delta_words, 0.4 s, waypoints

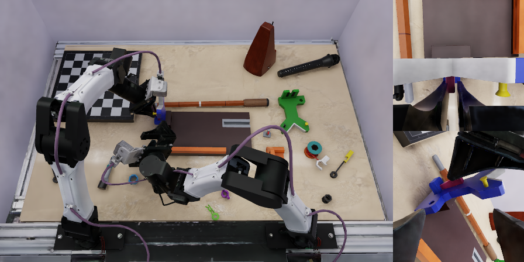R -129 848 449, -34 15 93, 44 -85 30, 86. L -147 873 544, 70 71 -4, -2 -4 -100, 10. Camera 957, -1 88 48, 100 1 0

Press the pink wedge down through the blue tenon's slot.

R open 1 L down 7 near 3 tipaway 0 close 10
